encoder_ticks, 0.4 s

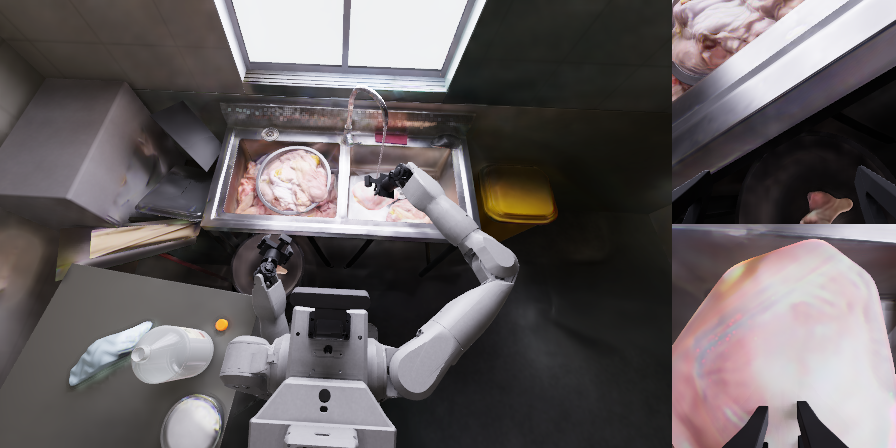R joints -87 -48 92 85 -28 -28 64, 680 -164 38, 9 41 -91, 99 1 11, 15. L joints -14 -5 7 -142 -69 45 69, 446 242 -5, 80 -2 -60, -35 -83 -44, 89. Camera 44 -16 1124, 40 2 -91, 5 -100 0
1058,1496,3095,3016,1733,1728,2777,15,1886,1994,2128,434,1265,2563,2829,89

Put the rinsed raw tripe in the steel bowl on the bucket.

1072,1441,3056,3127,1763,1737,2796,0,1886,1994,2128,434,1265,2563,2829,89
